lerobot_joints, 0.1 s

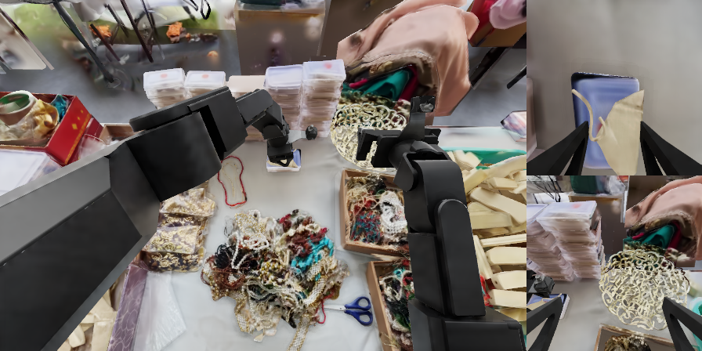R joints 2 6 -1 -113 -6 -1 45, 549 -231 252, 91 1 -42, 1 -100 0, 99. L joints 56 8 -72 16 18 -54 -27, 622 -32 53, 0 -27 -96, -100 -2 1, 50. Torso joints 20. Base. Camera 213 25 648, 50 1 -87, 0 -100 -1
{"right_j1.pos": 2.4, "right_j2.pos": 6.0, "right_j3.pos": -1.2, "right_j4.pos": -112.7, "right_j5.pos": -6.0, "right_j6.pos": -0.7, "right_j7.pos": 44.8, "right_grip.pos": 99, "left_j1.pos": 56.2, "left_j2.pos": 7.5, "left_j3.pos": -72.4, "left_j4.pos": 16.0, "left_j5.pos": 18.0, "left_j6.pos": -53.7, "left_j7.pos": -27.0, "left_grip.pos": 50, "t1.pos": 20.2, "forward.pos": 0.0, "left.pos": 0.0, "turn_left.pos": 0.0}

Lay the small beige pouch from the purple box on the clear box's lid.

{"right_j1.pos": 2.4, "right_j2.pos": 6.0, "right_j3.pos": -1.2, "right_j4.pos": -112.7, "right_j5.pos": -6.0, "right_j6.pos": -0.7, "right_j7.pos": 44.8, "right_grip.pos": 99, "left_j1.pos": 56.5, "left_j2.pos": 7.8, "left_j3.pos": -72.7, "left_j4.pos": 15.7, "left_j5.pos": 17.9, "left_j6.pos": -53.7, "left_j7.pos": -27.1, "left_grip.pos": 9, "t1.pos": 20.2, "forward.pos": 0.0, "left.pos": 0.0, "turn_left.pos": 0.0}
